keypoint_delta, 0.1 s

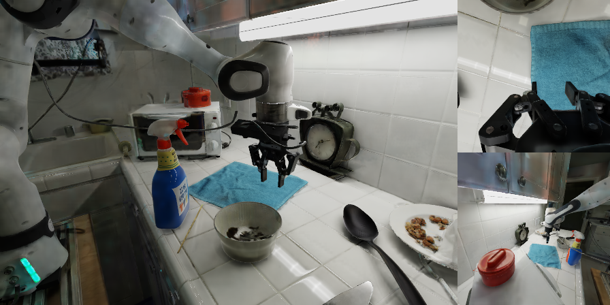R 104 327 621, 0 100 0, -77 0 64, 50. Camera 399, -2 36 93, 100 5 0

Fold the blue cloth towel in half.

R505504503497500502504500496
